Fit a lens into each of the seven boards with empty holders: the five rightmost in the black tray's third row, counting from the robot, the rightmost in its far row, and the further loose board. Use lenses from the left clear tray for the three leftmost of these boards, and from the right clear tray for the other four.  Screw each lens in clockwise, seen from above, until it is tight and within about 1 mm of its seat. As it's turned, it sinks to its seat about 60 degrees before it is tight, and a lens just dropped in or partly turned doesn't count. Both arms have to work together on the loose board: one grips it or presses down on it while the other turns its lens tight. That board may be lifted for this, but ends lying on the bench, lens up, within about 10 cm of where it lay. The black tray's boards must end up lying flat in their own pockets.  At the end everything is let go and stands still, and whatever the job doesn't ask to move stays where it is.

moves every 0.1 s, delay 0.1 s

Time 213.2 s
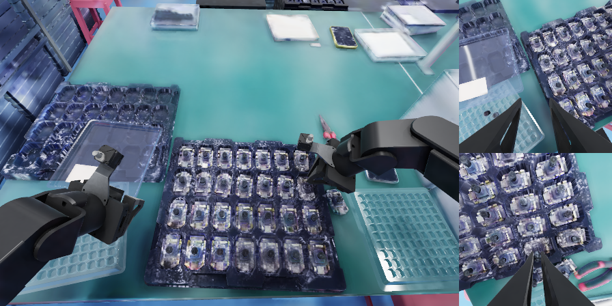C556 R552614305467594511532500595012e597535239 L457602287523581553591501459046e385542221

R503506502 L498500494
R502505502 L500500494
R501505501 L500499494
R501506500 L500500495
R501505499 L499500496
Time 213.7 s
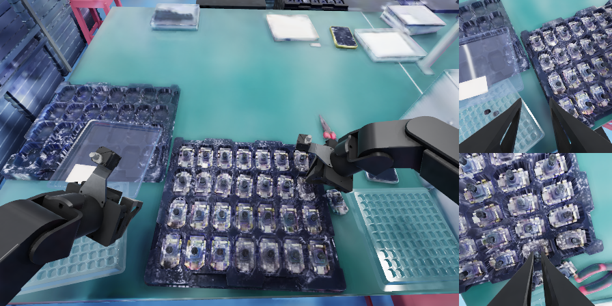C556 R552615306467594511532500595012e595536240 L456602286523581553591501459046e385542220

R502504499 L499500498
R501503499
R501502499
R501502499
R500502499
R501502499
R500502499
R500502499
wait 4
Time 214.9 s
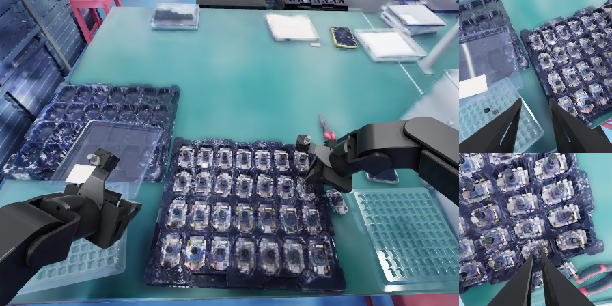C556 R552616306467594511532500595012e595536240 L456602285524581553591500459046e384542220

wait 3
R501501499
R501502497
R501502495
R502502495
R501501496
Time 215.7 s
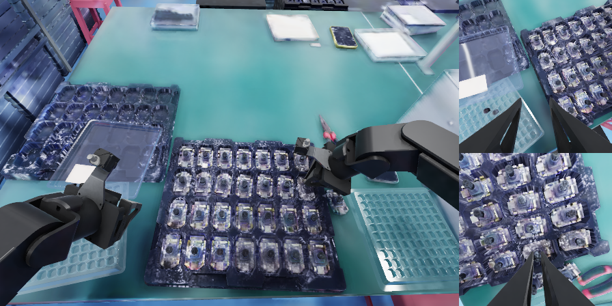C556 R552617305467594511532500595012e595537240 L456602285524581553591500459046e384542220

R503502498
R504503499
R503504499
R504505499
R506507498
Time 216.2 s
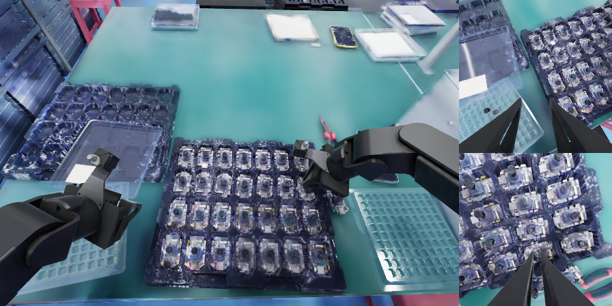C556 R551618305467594511531500595012e595537240 L456602285524581553591500459046e384542220

R505508497
R502509497
R500506498
R501505497
R500505497
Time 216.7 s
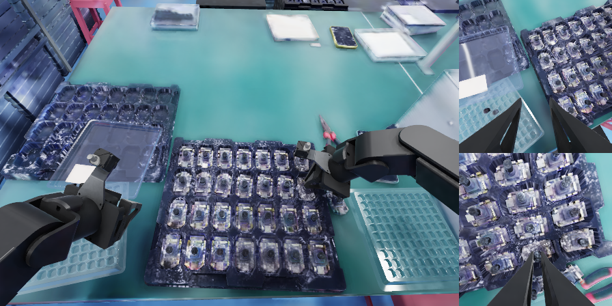C556 R553619305466593512532500595012e594538240 L456602285524581553591500459046e384542220

R500505497
R500505497
R500505497
R500505497
R500505497
R498505496499504499500
R496505495499509499500
R493506492499513501500
R492508489499516502500
